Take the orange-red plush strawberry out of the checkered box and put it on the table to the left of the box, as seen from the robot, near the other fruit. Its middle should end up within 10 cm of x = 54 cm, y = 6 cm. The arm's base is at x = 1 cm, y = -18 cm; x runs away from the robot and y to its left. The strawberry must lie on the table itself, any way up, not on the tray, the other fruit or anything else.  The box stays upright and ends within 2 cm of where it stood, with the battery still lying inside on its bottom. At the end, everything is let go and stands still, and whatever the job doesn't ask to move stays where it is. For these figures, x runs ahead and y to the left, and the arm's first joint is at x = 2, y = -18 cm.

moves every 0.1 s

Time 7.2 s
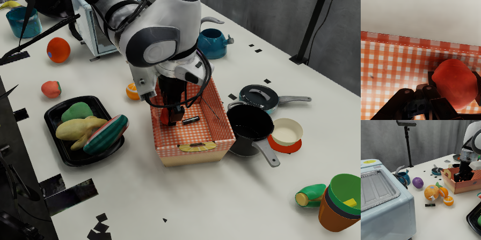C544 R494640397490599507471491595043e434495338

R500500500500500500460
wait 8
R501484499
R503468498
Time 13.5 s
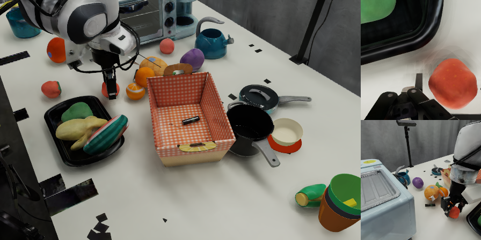C544 R449641428492600506471492595069e418492354

R500485497
R501465496
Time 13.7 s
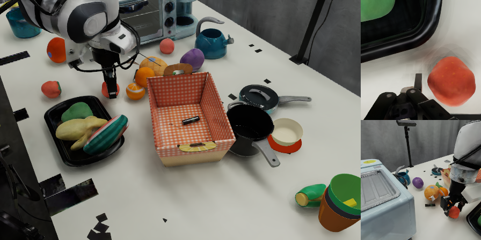C544 R449640429493600506471492595070e418491353

R502448493
R501431489
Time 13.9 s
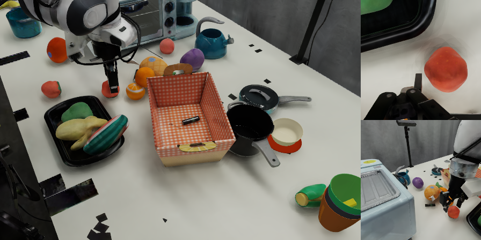C544 R451634430494600507471492595070e416488351

R499421486
R495440486499500503500
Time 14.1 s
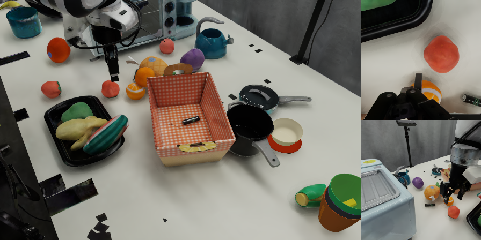C544 R453623429495600507471492595070e414483347

R491462486499500503500
R488485488499500504500
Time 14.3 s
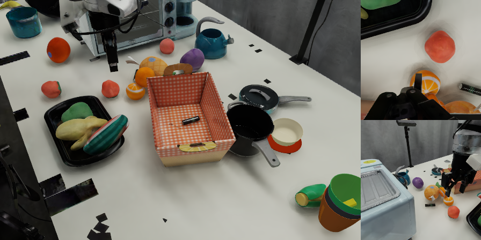C544 R454616428496600507471492596070e411479344

R487498490499499504500
R488501492499499505500
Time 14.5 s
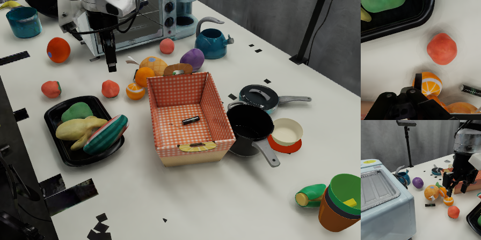C544 R453617427495600506471493596070e411478343

R490500494500499504500
R493498496500499503500
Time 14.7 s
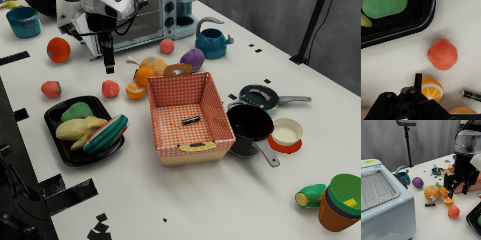C544 R451617427493600506471492596070e411478343

R496497498
R498496498
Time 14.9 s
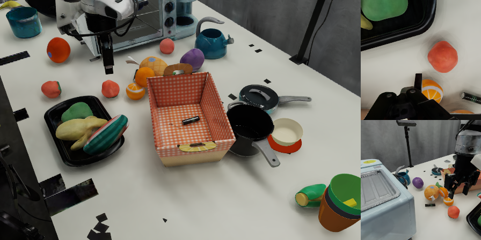C544 R451617426492600506471492595070e411478343

R499497499
R500498499
